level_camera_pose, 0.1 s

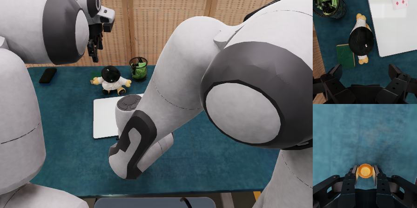R -58 749 381, 0 100 -1, 18 -1 -98, 26. L -231 548 771, 0 100 1, -4 1 -100, 85. Camera 769, 2 74 67, 100 -2 0
R486687345500600499518499402026 L442637443500600501496501400085

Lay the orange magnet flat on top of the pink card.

R485684345500600499518499402008
